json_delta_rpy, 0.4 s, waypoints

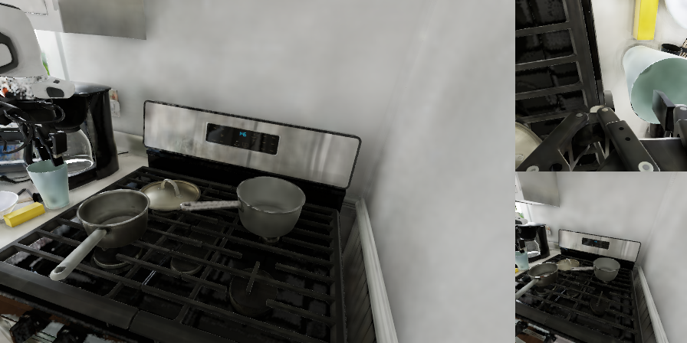R 458 124 170, 8 7 -99, -6 100 7, 42. Camera 123 -601 486, 83 34 -43, 42 -90 11

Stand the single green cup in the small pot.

{"arm": {"position": {"x": 10.7, "y": 7.4, "z": -2.3}, "rotation": {"roll": 2.1, "pitch": -0.2, "yaw": -0.7}, "grip": 0.47}}
